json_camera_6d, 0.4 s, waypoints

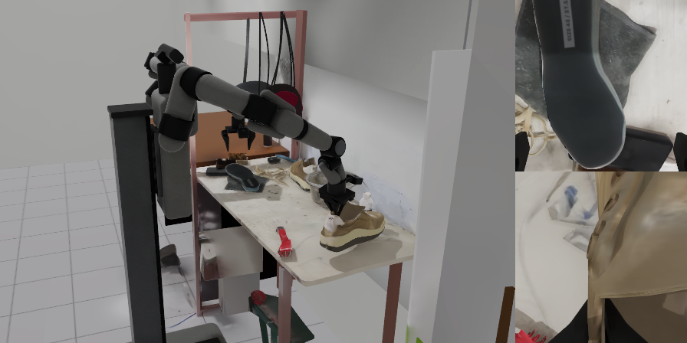R 257 137 1687, 8 84 54, 67 35 -65, 7. L -82 -101 2217, -1 94 34, -96 8 -25, 88. Camera 837, 0 -94 -34
{"right": {"position": [0.257, 0.137, 1.687], "rotation": [0.734, -0.414, 0.538, 0.674, 0.355, -0.647], "gripper": 0.007}, "left": {"position": [-0.082, -0.101, 2.217], "rotation": [0.263, 0.332, -0.906, -0.965, 0.084, -0.250], "gripper": 0.088}}

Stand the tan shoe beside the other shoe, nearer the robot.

{"right": {"position": [0.305, -0.031, 1.688], "rotation": [0.725, -0.437, 0.533, 0.683, 0.350, -0.642], "gripper": 0.000}, "left": {"position": [-0.082, -0.101, 2.217], "rotation": [0.264, 0.332, -0.906, -0.965, 0.083, -0.250], "gripper": 0.090}}
